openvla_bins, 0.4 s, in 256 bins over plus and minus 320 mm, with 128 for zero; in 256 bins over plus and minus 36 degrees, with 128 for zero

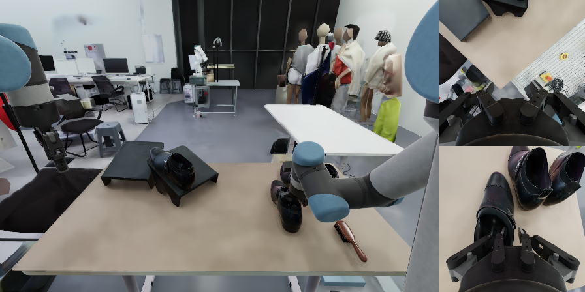R 286 206 751, 19 65 73, 98 -14 -13, 30. L -408 43 526, 1 90 43, 75 29 -60, 85. Camera 583, 0 -90 -45

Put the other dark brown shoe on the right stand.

128 127 127 128 128 128 1 128 128 128 128 128 128 255
